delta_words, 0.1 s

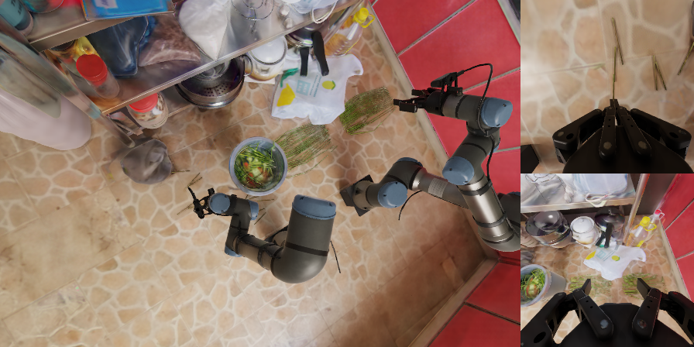R 740 822 366, -25 86 45, 88 1 47, 88. L 96 1331 -21, 0 100 0, -37 0 93, 3. Camera 1404, 24 97 9, 97 -24 0

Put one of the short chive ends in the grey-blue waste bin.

L right 8 up 56 near 10 tipaway 0 close 1
